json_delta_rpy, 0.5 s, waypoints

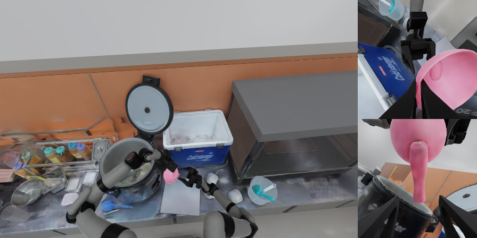R 392 -57 367, 15 86 48, 69 -44 57, 56. L 382 -23 479, -8 -58 -81, -68 63 -38, 5. Camera -40 -38 1305, 68 -3 -73, -6 -100 -2

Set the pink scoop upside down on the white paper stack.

{"right": {"position": {"x": 10.9, "y": 55.4, "z": 29.0}, "rotation": {"roll": -0.4, "pitch": 0.8, "yaw": -1.4}}, "left": {"grip": 0.00}}
